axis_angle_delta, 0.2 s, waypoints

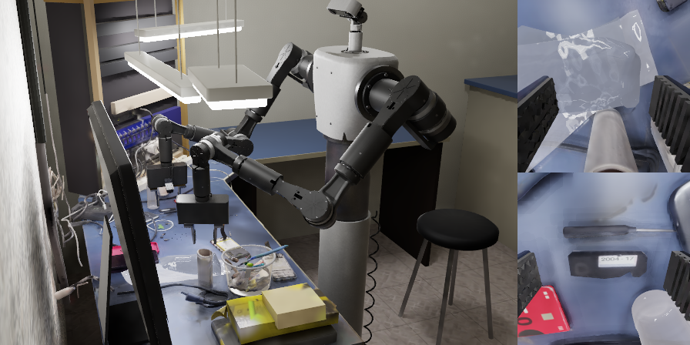R 587 -286 43, 0 0 -100, 100 -1 0, 74. L 575 201 115, -6 -16 -98, -94 34 0, 54. Camera 942 1680 875, -32 -88 -34, -94 34 0

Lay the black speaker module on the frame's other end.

right position: 0.7 -1.1 -1.6; rotation: -1.00 0.05 0.03 7.8; gripper: 7.4
left position: 0.0 0.1 0.0; rotation: 0.74 -0.44 -0.51 0.2; gripper: 5.2
